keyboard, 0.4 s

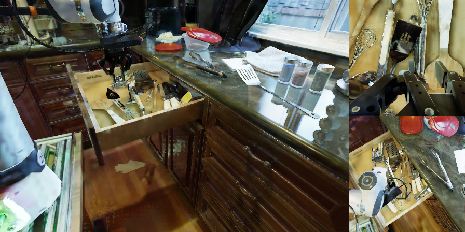R -231 305 741, 1 100 0, -83 1 -56, 30. Camera 293, 0 55 83, 100 0 0

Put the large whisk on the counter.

> a9 f30 w2 x1
